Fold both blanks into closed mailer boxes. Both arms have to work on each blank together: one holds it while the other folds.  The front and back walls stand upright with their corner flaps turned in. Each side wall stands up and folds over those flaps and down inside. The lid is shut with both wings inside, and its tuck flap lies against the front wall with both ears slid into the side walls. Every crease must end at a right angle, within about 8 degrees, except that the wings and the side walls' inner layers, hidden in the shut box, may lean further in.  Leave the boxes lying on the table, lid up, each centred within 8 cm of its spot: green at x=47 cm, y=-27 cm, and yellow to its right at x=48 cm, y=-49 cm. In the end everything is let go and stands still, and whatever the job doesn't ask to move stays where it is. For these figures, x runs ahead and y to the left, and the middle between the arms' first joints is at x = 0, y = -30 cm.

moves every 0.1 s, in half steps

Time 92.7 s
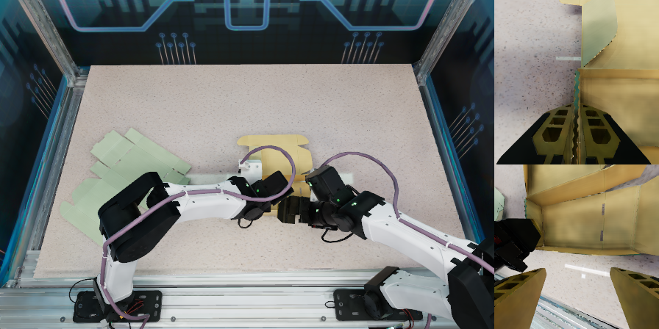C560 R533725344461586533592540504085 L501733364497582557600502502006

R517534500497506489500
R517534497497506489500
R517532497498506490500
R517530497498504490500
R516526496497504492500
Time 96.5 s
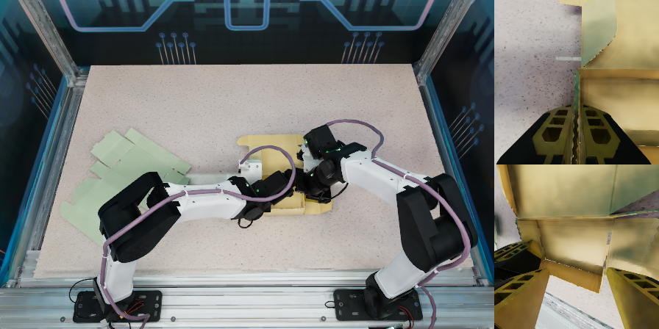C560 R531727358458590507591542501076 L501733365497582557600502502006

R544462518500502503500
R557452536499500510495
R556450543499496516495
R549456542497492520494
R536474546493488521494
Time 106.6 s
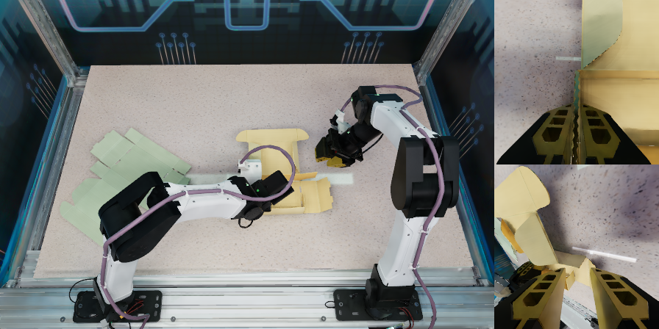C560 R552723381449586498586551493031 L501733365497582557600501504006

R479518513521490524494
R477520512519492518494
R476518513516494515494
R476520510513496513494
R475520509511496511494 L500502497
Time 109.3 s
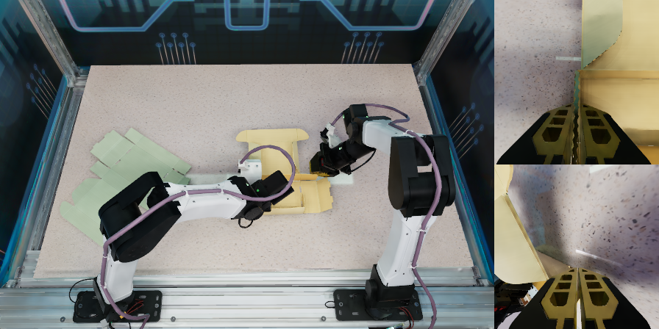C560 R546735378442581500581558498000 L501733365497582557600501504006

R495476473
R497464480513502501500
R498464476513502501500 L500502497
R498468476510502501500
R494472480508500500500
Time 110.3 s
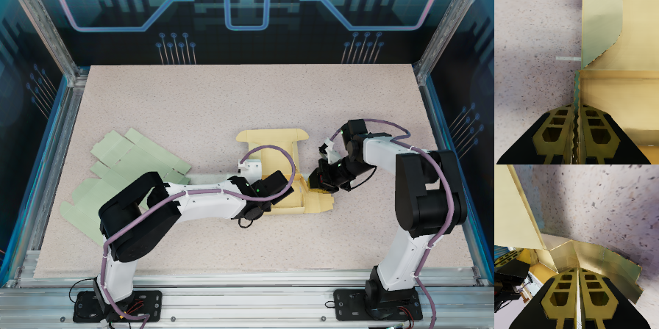C560 R544733366442581500581558498000 L501733365497582557600501504006

R491478497508502500500 L500502497
R490478499508502500500
R492476500508502500500 L500502497
R494476506511502500500
R499478507510502498500
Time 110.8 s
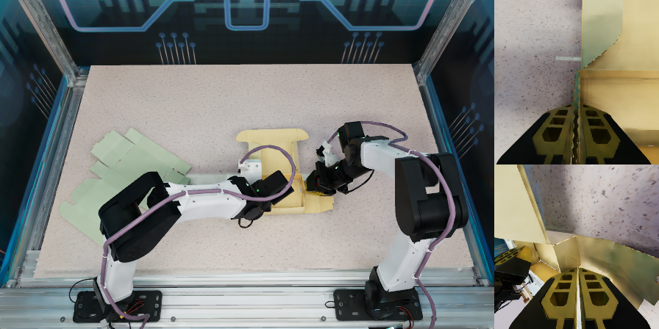C560 R542733364441581499581559498000 L501733365497582557600501504006

R501478507510502498500
R503480508508500500500 L500502497
R503480508508500500500
R503480508508500500500 L500502497
R503482508508500500500
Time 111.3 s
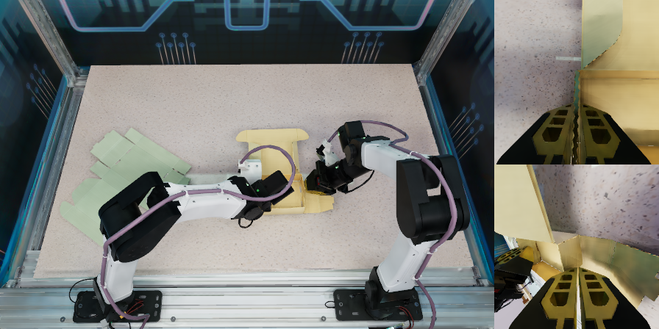C560 R542732365441581501581559499000 L501733365497582557600501504006

R503488506506500500500 L500502497
R503496503
L500502497
L500502497
L500502497
L500502497
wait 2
R499502501 L500502497
R497502503 L500502497
R497502503 L500502497
R499502504 L500502497
R518484498503502497514
R541466493503502494510 L500502497
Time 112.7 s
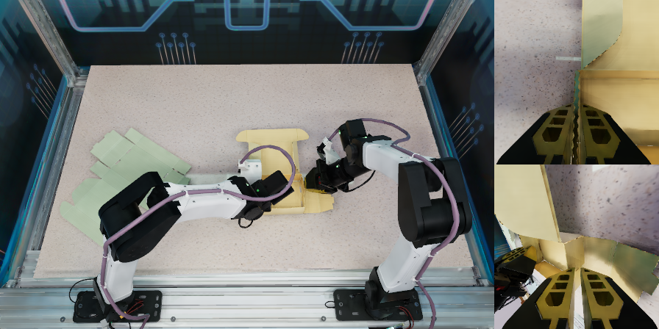C560 R542730365441581503581559501009 L501733365497582557600501504006

R554444485506502494527
R565432477504502496520
R552448478501500496535 L500502497
R537470483497498497524
R525488486494496497513 L500502497
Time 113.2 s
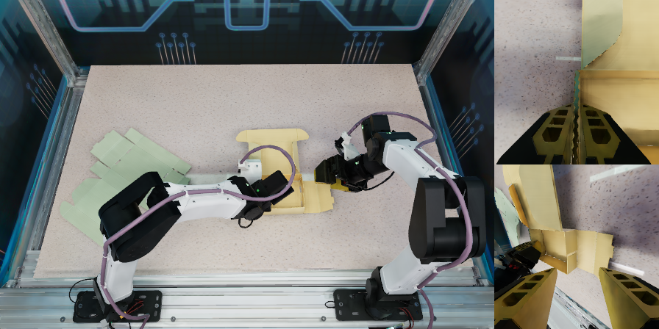C560 R551721364442581509581558502055 L501733365497582557600501504006

R523494488493498499500
R523492494 L500502497
R524494496 L500502497
R518494496 L500502497
R510496496 L500502497
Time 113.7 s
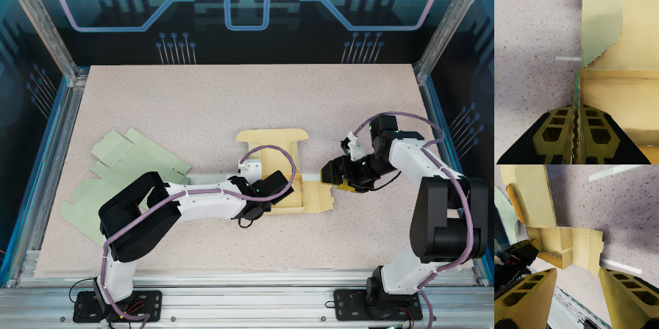C560 R555721363443581509582557502056 L501733365497582557600501504006

R504496496 L500502497
R504496496 L500502497
R503498497 L500502497
R503496497 L500502497
R503498497 L500502497
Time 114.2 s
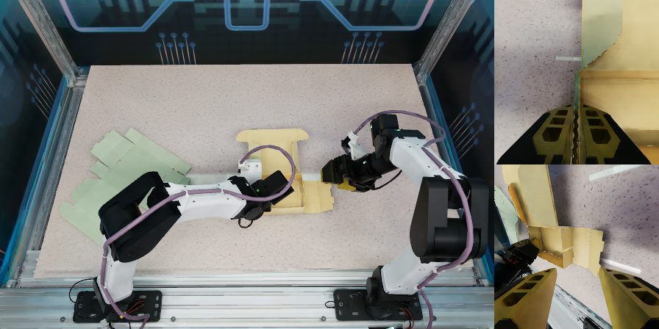C560 R555720363443581508582557503056 L501733365497582557600501504006

R504504496 L500502497
R501506496 L500502497
R500506497 L500502497
R500504500 L500502497
L500502497
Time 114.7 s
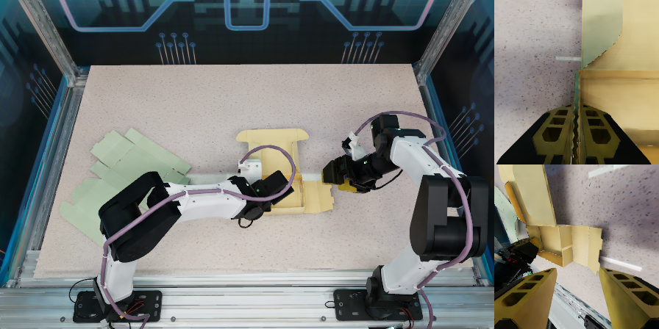C560 R556720362443582506582558501056 L501733365497582557600501504006

L500502497
L500502497
hold
R501530499 L500502497
R503556497
R503568497501502499500 L500502497
R504570499503502500495 L500502497
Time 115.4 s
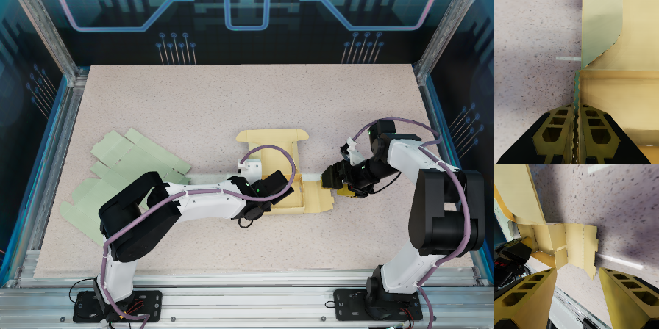C560 R556726361442582503582558499055 L501733365497582557600501504006

R503558506507502499495 L500502497
R503542511508502500500 L500502497
R499532510508502500495 L500502497
R496528507507502499495 L500502497
R490526502506502500494 L500502497
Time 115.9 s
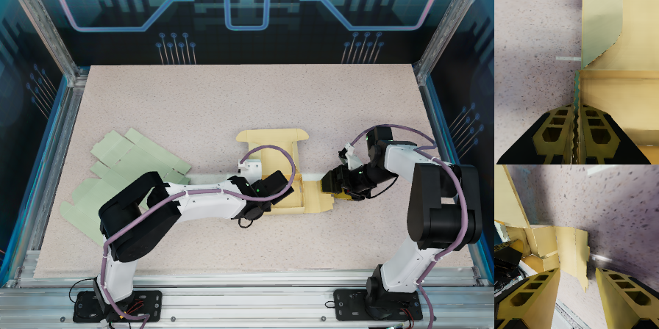C560 R556731362442582505582558500047 L501733365497582557600501504006

R486528497503502500494
R483526497501502499494 L500502497
R480524497500502500494 L500502497
R483522497500502500494 L500502497
R482514496500504500505 L500502497
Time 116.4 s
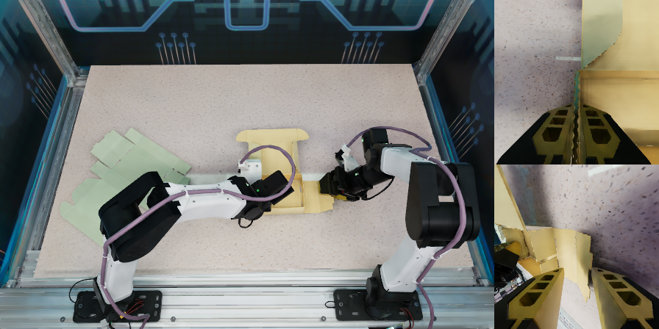C560 R554734362442581506582558501037 L501733365497582557600501504006

R477504495500504500507 L500502497
R479502496 L500502497
R486502497
R493502499 L500502497
R496502499 L500502497
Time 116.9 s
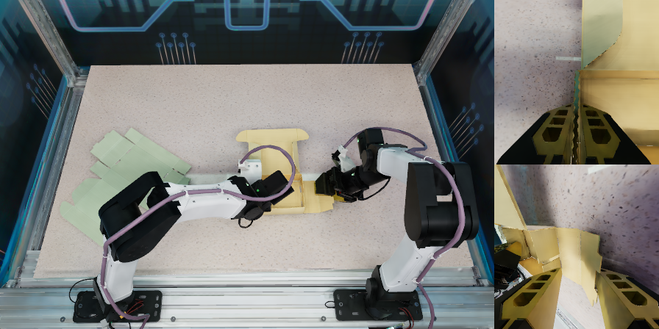C560 R552734362442581505582558500042 L501733365497582557600501504006

R496502499 L500502497
R496502499
L500502497
L500502497
L500502497
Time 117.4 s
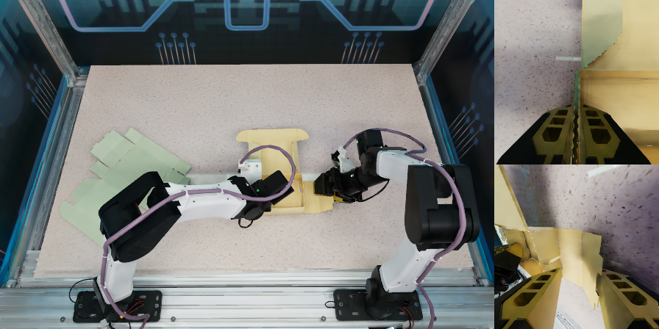C560 R551734362442581507581558500042 L501733365497582557600501504006

L500502497
L500502497
L500502497
L500502497
R504492499499500499495 L500502497
R508480500499500499495 L500502497
R510482498499500499494 L500502497
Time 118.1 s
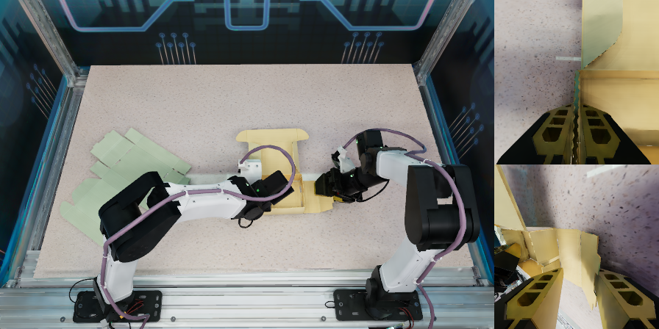C560 R552734362443582507582557500037 L501733365497582557600501504006

R508482500500500500494 L500502497
R506484503501498501494 L500502497
R501486501501498501494 L500502497
R499496501501498501494 L500502497
R499506501501498501494 L500502497
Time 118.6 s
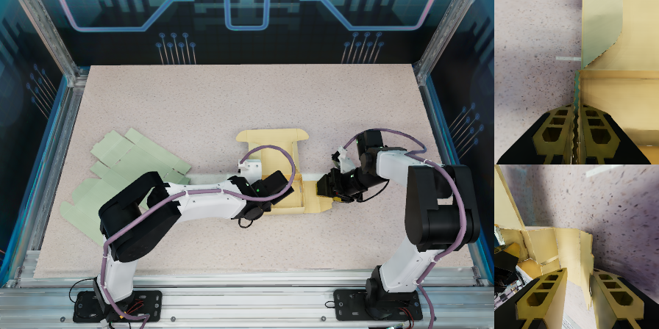C560 R552734362444582507582557499027 L501733365497582557600501504006

R500506503501498501494 L500502497
R500504503500498503494 L500502497
R501500507501498501494 L500502497
R500500506501498501494 L500502497
R500500506501498501494 L500502497
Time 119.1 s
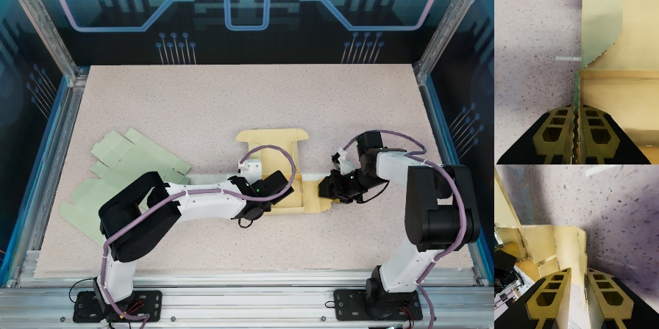C560 R552735361444582507583556499015 L501733365497582557600501504006

R500500506500498503494 L500502497
R500500506500498503495 L500502497
R500500506500500503495 L500502497
R499500507500500503495 L500502497
R499496507503500503495 L500502497
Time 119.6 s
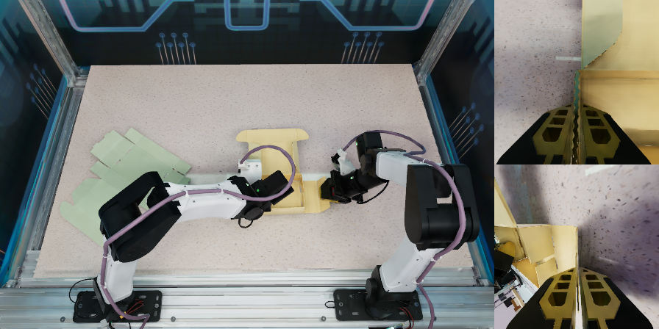C560 R552736361444583506583556501001 L501733365497582557600501504006

R496494507 L500502497
R494494506 L501502496
R494494506 L500502494
R494494506 L501502496
R494480506499504499507 L501502496
R494468506499504493500 L501502496
R489454506500504477500 L500502494
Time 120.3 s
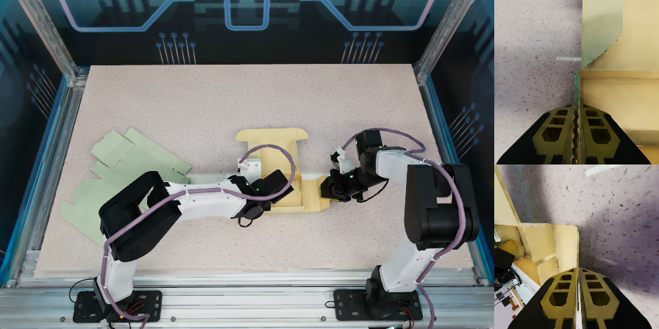C560 R552735362445583506584555502001 L501733366497582558600501504006

R484446502500504460500 L501502493
R477442497502506449500 L504502490
R482446496502508443500 L504500490
R484464493501510442500 L504500490
R500478494501510442500 L503500491
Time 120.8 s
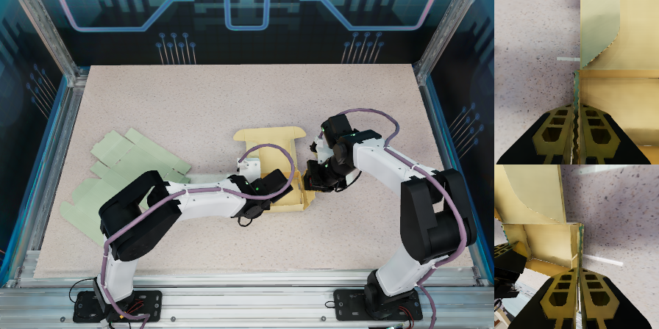C560 R541725362465594506594535505001 L500733366496582558600501505007

R517488494501510445500 L501500493
R527496495502510446500 L501500493
R528502497502510446500 L501500493
R528502497502508446500 L501500493
R530502498502508455500 L501500493
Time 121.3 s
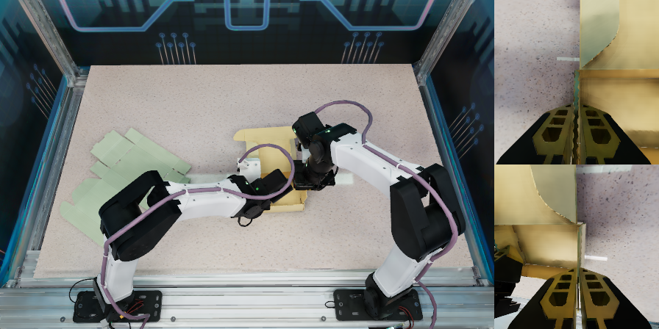C560 R537723362487599507599513504001 L500733366496582558600501505007

R528498500502508452500 L503500494
R524496501504508448500 L503500494
R525496500502506455500 L503500494
R530498501504506467500 L503500494
R531494500504506479500 L503500494
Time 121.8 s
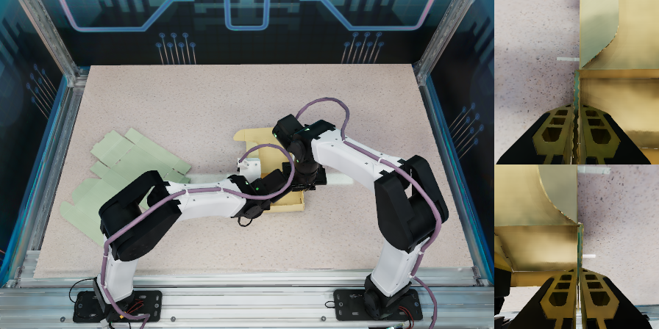C560 R537724362504600506600496504001 L500733366496582558600502504007

R528492503504504482500 L503500494
R528492503505504483500 L503500494
R528494503505504483500 L503500494
R525496503504504484500 L503500494
R523496503504504487500 L503500494
